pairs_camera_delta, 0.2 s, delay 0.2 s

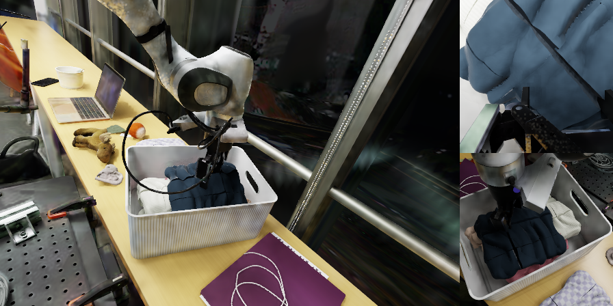R -56 75 653, -21 84 51, 40 -40 82, 72. Camera 548, 21 -84 -49

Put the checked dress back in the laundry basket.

position x=-15 y=-87 z=-37 rotation rx=-0.7 ry=-1.9 rz=-1.2 grip=+1
